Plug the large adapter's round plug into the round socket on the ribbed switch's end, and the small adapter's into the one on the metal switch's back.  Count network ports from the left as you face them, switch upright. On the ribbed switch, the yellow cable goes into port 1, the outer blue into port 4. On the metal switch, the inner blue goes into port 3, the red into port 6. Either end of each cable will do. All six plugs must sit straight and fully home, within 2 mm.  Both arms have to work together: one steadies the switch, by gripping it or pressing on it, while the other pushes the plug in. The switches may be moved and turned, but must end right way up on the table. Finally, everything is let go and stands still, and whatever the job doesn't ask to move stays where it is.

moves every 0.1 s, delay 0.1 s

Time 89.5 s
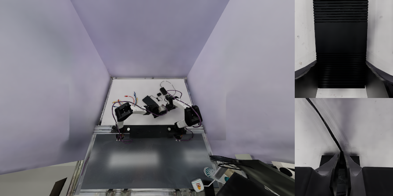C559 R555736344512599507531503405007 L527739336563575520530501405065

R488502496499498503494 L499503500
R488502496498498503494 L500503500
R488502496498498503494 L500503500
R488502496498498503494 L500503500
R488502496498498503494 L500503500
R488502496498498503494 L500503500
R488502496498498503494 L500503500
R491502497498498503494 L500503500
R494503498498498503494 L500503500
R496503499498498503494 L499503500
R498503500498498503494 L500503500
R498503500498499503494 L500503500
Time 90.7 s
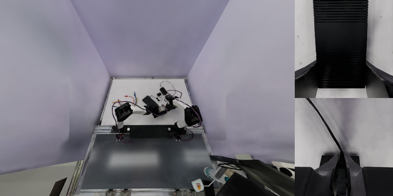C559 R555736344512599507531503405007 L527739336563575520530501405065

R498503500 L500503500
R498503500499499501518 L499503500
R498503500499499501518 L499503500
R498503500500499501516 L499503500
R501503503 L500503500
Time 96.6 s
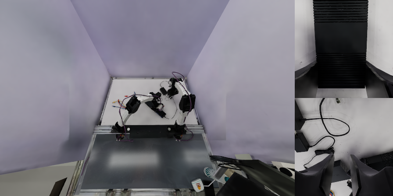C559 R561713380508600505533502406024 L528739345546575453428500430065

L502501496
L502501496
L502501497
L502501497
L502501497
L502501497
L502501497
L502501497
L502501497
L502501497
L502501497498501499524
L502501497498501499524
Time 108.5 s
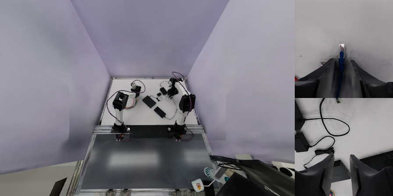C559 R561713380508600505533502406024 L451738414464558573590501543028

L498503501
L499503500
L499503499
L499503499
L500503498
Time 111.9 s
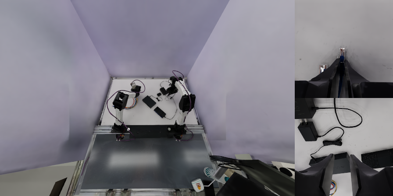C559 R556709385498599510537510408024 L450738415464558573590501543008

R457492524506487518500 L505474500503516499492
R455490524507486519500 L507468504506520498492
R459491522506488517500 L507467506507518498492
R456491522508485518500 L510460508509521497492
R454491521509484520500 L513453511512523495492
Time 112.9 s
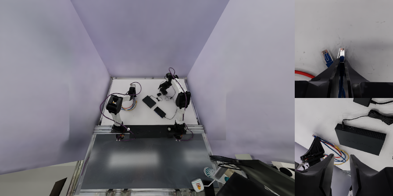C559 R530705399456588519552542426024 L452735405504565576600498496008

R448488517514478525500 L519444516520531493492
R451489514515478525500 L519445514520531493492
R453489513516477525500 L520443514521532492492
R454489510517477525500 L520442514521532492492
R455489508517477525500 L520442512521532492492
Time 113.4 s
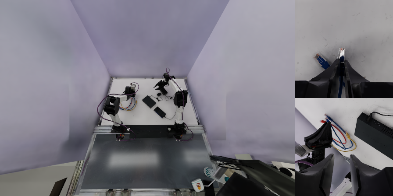C559 R517704404433572517553563443024 L456732403534562571593490464008

R455490505517477525512 L519442511521532493492
R456491503517476525512 L520442510521533493492
R460492500518476525509 L519441511521533493492
R464492498518476525500 L518440512522533493492
R468492496519476525500 L517444510521533493492
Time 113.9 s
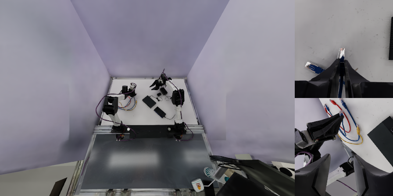C559 R505705405416553510546581465036 L459727400561554558574486435008

R470492493519476525500 L517451507519533494492
R470494491519475525500 L516457504516533494492
R471495490519475525500 L515462502515533494492
R466496489517478522500 L514464499514533494492
R462496488515481519500 L513465497514533494492
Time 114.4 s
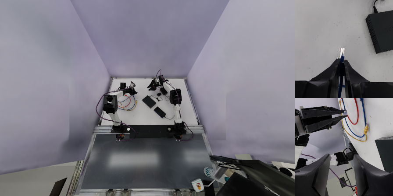C559 R497707405405532497532594487036 L463718399581545537546489412008

R458495488512486515500 L512466496513531494492
R458494489508489511500 L511469495512527494492
R462496492505492509500 L509472494510522494492
R474498494502494507500 L506475495509515494492
R479499497502496505500 L505476499509510495492
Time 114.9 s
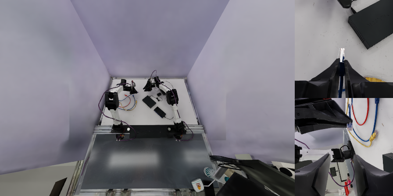C559 R483708401403522489523597500036 L466715397590541513517493402008

R482498498502497505500 L504476503509506495492
R481498498502497504500 L503475508509504495492
R480500498502497504500 L503475511510503495492
R481502498502497503500 L503476512510502495492
R482502498502498503500 L503479511508501496492
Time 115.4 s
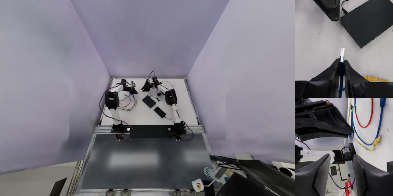C559 R479709401403520488521598500036 L466713395592539508511494401008

R484500499502498503500 L502485508506501497492
R484499499502498503500 L501489506505500499492
R486500499502498503500 L500493504504500499492
R488500499502498502500 L500497502
R491500499502497502500 L499498500
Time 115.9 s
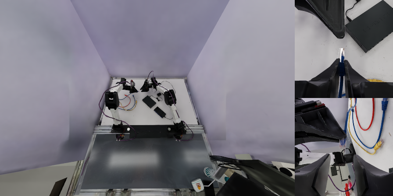C559 R475709400403520488520598500036 L467709397593536509510499401008

R493499499502497502500
R493500498502497502500 L500499498
R494502497500497502500 L500499498
R495502497500497502500 L500499497
R496500497500498502500 L500499497
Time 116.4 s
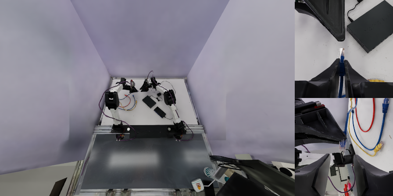C559 R474710401403520488520598501036 L467709398593535510510500401008

R498497497501498502500 L500500497
R500494498502498502500
R501495499
R501496499
R501496500
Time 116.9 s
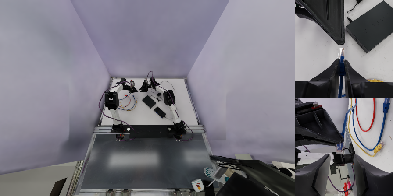C559 R473710400403519486519598502036 L467709397593535510510500401008

hold
hold
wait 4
R499500499500501496500
R497499498501501492500
R495500497501501489500
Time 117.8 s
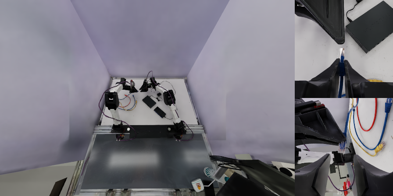C559 R473709400403519486519598503036 L467709397593535510510500401008

R492503496501502488500
R493513494498502489500
R493522494495502490500
R493524497495502492500
R492521500496502495500
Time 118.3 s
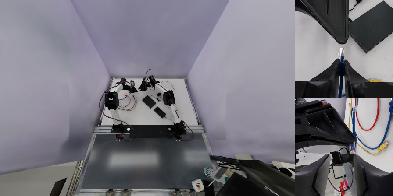C559 R471705399405526486526596506036 L467709397593535510510500401008

R494518501497502496500
R496515500498502496500
R497513501498502497500
R497511501498502497500
R497511501498502497500
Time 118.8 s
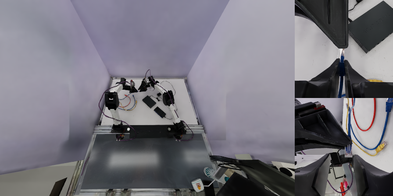C559 R470707399405528486527596505036 L467709397593535510510500401008

R497511501498502497500
R498510501498502497500
R498508500498501498500
R500505500
hold
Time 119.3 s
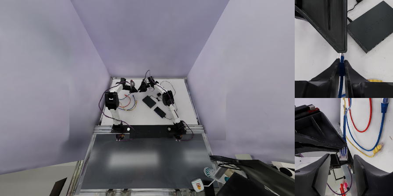C559 R469710399406530487530595504036 L467709397593535510510500401008

hold
hold
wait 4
R500499500500500500464
R500498500500500500464
R500498500500500500477
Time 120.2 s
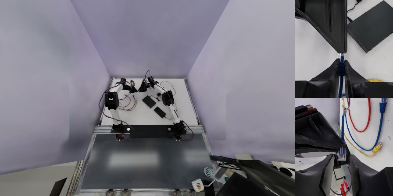C559 R469710399406530487530595504017 L467709397593535510510500401008

R500499500500500500490
R500499500500500500490
R500499500500500500490
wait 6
L500500500500500501524
L500500500500500501524
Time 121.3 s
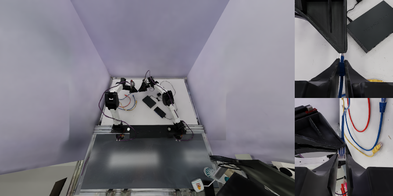C559 R469710399406531487531595503011 L467709397593535510510500401009

L499500500500500501522
hold
hold
hold
hold
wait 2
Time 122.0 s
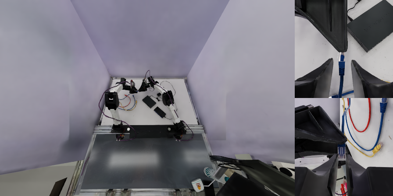C559 R469710399406531487530595504011 L467709397593536510510500401031

L500498501
L500498502
R500500500520493503490 L500499502501500497500
R500500500541486505490 L500500503501500494500
R500500500561480507490 L499503503501500491500
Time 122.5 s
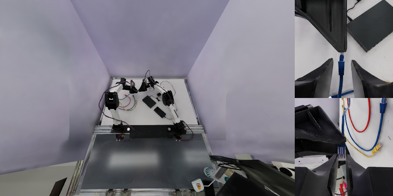C559 R469710399406531487530595509011 L467709397593536510510500401031

R499498500574475508490 L499504502501500488500
R499495499580473509490 L498507501499500485500
R499490499585472509490 L498507500499501483500
R501484500585473510490 L499506501499501483500
R500476504587473512490 L499507501499501483500
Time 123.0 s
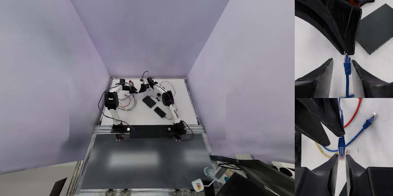C559 R469717398407534483509563577011 L466709399595528512511503401031

R499474507567481510490 L500509499498501485500
R498476509546488508490 L500508499498502488500
R498479509528494505490 L500505499498502491500
R499484506517498503490 L500504499498502493500
R500485503511499502490 L499505497497502494500
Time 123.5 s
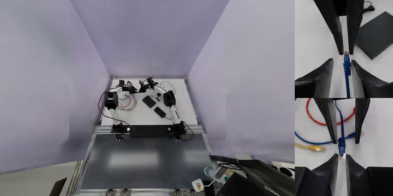C559 R469714400408535484487510599011 L466710399598518512512504401031

R500485502509500502490 L498507496496501495500
R500485501506500501490 L498508496496501496500
R500485501505500501490 L499507496496501498500
R499489500 L500503498
R499496500
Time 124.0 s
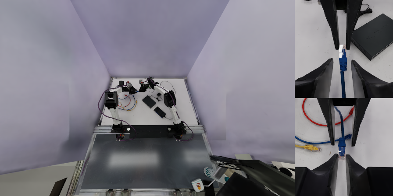C559 R469711401407535486486501599011 L465712399599513511511500401031

L501497500
L500496502
L500496502
L500496502
L500498502
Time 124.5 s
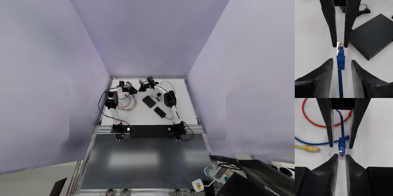C559 R469710401407534487486499599011 L465712398599513510510499401031

R500502499
R500504499
R500505499
R501504499
R500504499
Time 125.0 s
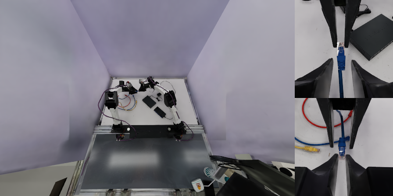C559 R469709401407534487486499599011 L465711399599513510510500400031

R500504500
R500503500
R500503500
R500503500
R500503500
R500503500
R500503500
R500503500
R500503500
R500503500
R500503500
R500503500
R500503500
R500502500
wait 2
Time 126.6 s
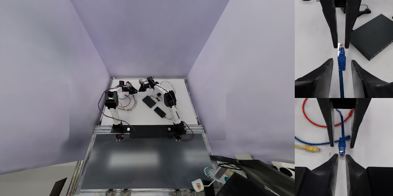C559 R469710400407535487486500599010 L465711399599513510510500400031

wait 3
L501501500
hold
L502502500
L501502499
L501502499
L501503498
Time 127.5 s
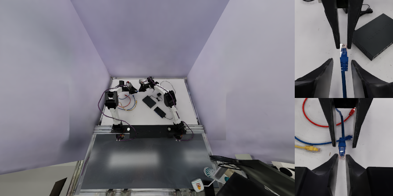C559 R469710400407535487486500599010 L465711400599513510510502401031

L501503497
L501503497
L500503497
L500503497
L500503497
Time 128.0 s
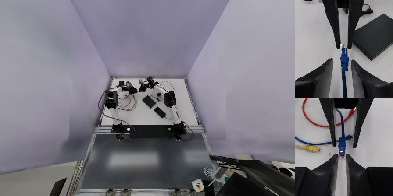C559 R469710400407535487486500599010 L465711400599513511511501401031

L500502498
hold
hold
hold
L500500500500500500469
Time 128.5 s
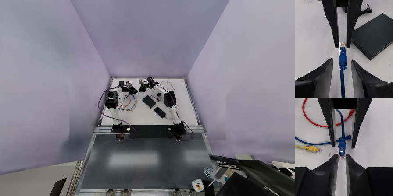C559 R469710400407535487486500599010 L465712399599513510511500401031

L500500500500500500469
L500500500500500500479
L500500500501500500490
L500500500501500500490
L500500500501500500490
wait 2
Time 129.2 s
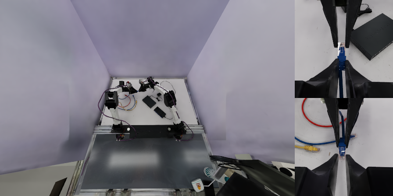C559 R469710401407535487486500599010 L465712399599513510510500401011

hold
hold
hold
hold
R500499499500500501520
R500499499500500501520
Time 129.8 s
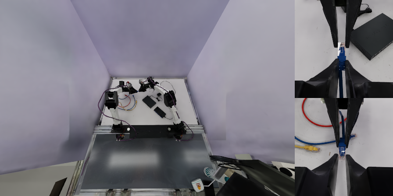C559 R469710401407535487486501599011 L465712399599513510510500401011

R500499499500500501518
L500498501
L500497501
L500497501
L500497501
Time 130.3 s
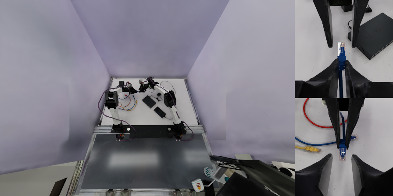C559 R469710400407534486485501599029 L465712399599514510511500401011

R501498501 L500497501
R500497502 L500497501
R514492503 L500497501
R528488504 L500497501
R531488504496504497500 L503500492499495502490
R531486504492507495500 L505504484498491505490
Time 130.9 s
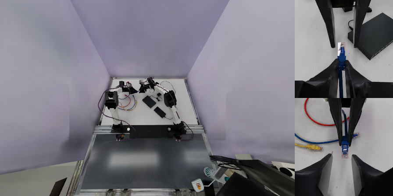C559 R471711400407535486486503599029 L465713399598514511511500401011

R523489503487511493500 L508508472496485509490
R516494500482513491500 L512503471498482512490
R513498500479515489500 L512503472499478514490
R513499501478517488500 L511506473498476514490
R513497503478518487500 L509511473497474515490
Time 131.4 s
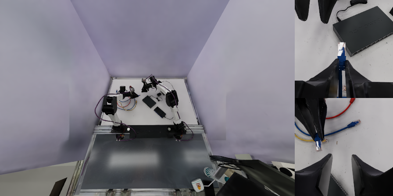C559 R478710400409540490498519598029 L470717384594527523525495403011

R513499503478518487500 L507514474496472515490
R512501502478518487500 L505515474495471515490
R512506502477518486500 L503515474495470515490
R513512501476520486500 L502518478495470514490
R513516500476520485500 L501522480496471513490
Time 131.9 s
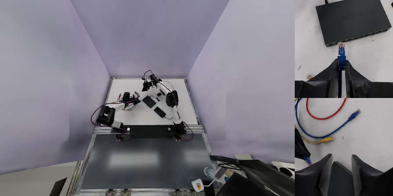C559 R481706400413549497519539590029 L476721368579545542548497412011

R514524499475521485500 L499530494496476509490
R514524499475522485500 L498536506498481506490
R513523500476522486500 L496525514500486502490
R513523500477522486500 L496516514502490501490
R512523500478522486500 L498503510503494499490
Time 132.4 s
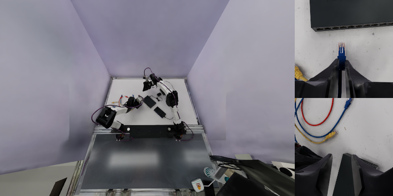C559 R484707399420560503544555571029 L478731363564556552564499423011

R512524500478522485500 L500498508504496498490
R512524500477522485500 L500499506502497498490
R512524499477522485500 L500500505502497499490
R513526497478522485500 L500502503
R515527494479523485500 L499503502
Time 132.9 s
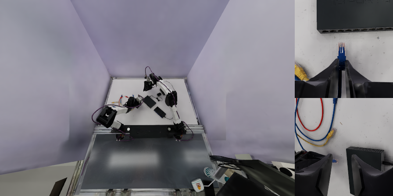C559 R488709400429570507565561545029 L478731366563554556566501425011

R516527495481524485500 L499503500
R515526496482525485500
R516527495482525485500
R516525495482525485500
R516525494482524485500
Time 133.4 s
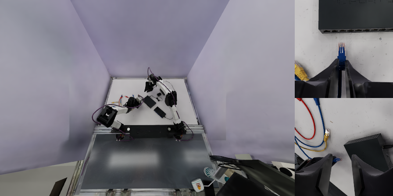C559 R491713399441580510580558513029 L477731366562554557567501426011

R517525494482524484500
R517526495483525484506
R517527496484525484506
R519530495485526484505
R520530496487526483500
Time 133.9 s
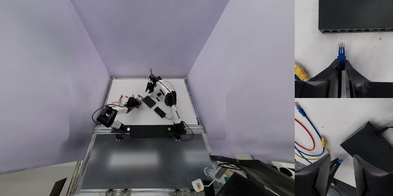C559 R495716397454588511586547481035 L477731366562554557567501426011

R521531496488527483500
R522532495488527482500
R522530494488526483500
R521525495490523484500
R520525495491520485500
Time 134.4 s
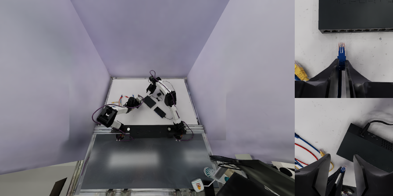C559 R500721397469594513581533452035 L477731366562554557567501426011

R517523494492514487500
R516524494492512488500
R516525493492511488500
R516526493492512487500
R517526493492513487500
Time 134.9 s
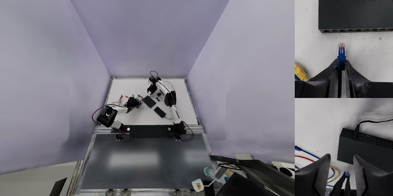C559 R502723397477597513574525437035 L477731366562554557567501426011

R515524494492510488500
R513521494494506490500
R511519494495503491500
R510516494496502492500
R510516494496501492500
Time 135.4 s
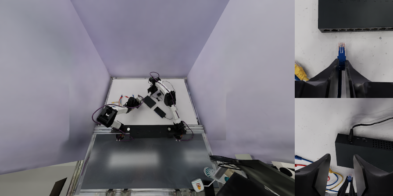C559 R504725397483598511568520430035 L477732366562554557567501426011

R510515494496501492500
R509515494496500493500
R506512496497500495500
R503505498498500497500
hold
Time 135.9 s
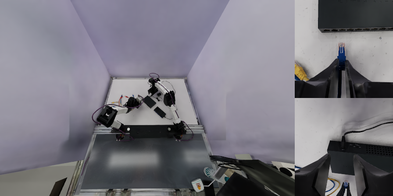C559 R506730396489599508569513429035 L477732366562554557567501426011

R499495501
R499496501
R499498500
R499498501
R499498501
R499498501
R499498501
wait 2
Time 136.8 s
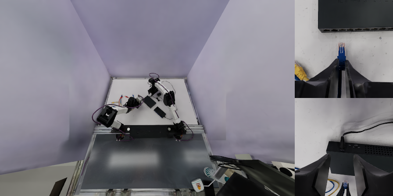C559 R506729396490599508569513429035 L477732366562554557567501426011

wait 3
R500508499 L501502501
R500516499499500499500 L502504501
R501524498498500498500 L502506502501500499490
R500525499 L503508503
R499523500499499499500 L503508502
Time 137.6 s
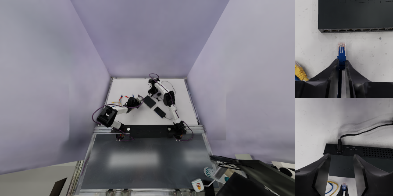C559 R507732395491599506569511429035 L478731366562554557567501426011

R497521498 L503511502
R495515498 L504511502500499499490
R495513497 L505512503
R497511497 L505512503501499499490
R498508500 L505509504
